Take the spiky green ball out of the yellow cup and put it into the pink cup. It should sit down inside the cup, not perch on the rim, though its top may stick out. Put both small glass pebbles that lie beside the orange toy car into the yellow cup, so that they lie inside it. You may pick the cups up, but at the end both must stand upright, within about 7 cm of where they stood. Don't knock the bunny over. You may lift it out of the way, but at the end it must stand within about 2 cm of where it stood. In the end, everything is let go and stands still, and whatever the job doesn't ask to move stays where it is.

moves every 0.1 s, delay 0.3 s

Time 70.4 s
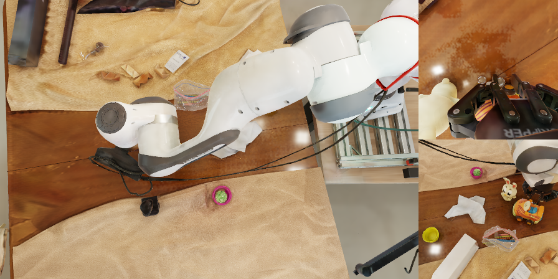C578 R441742296498600501409497541033e552631315

R504496499
R502498499
hold
hold
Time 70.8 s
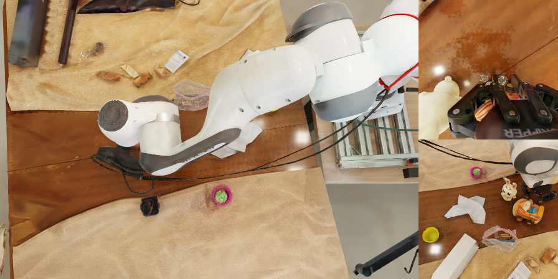C578 R443741296498600500409498541033e553629315

R498502501
R498501501
R498501501
R498501501
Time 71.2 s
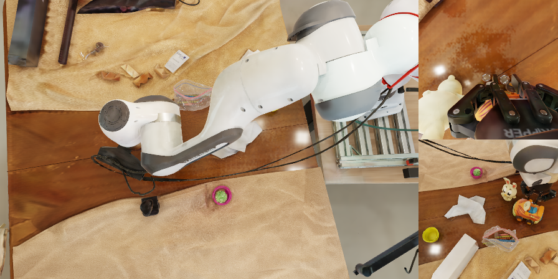C578 R443741296498600500409498541033e553628315

R498501501
R498501501
R498501501
R498501501
R498501501
R498501501
R498501500
R498501500
R498501500
R498501500
R498501499
R498500499
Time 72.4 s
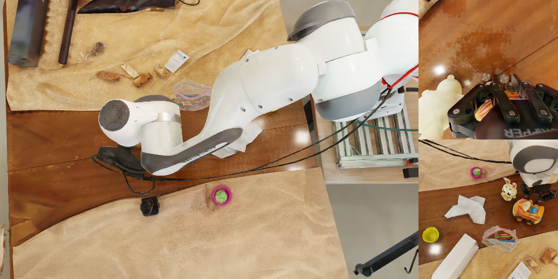C578 R443741296498600500409498541033e553628315

R498500499
hold
hold
hold
hold
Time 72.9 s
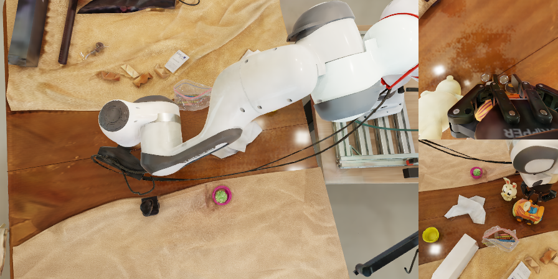C578 R443741296498600500409498541033e553629315

hold
R500502500
R499504500
R499507500
R499509500
R499509500
R498508500500501499500
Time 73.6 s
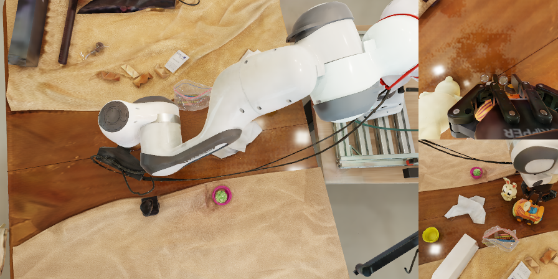C578 R442742296498600500409498541033e553629315

R498505500
R498504500
R499502500
R500502500
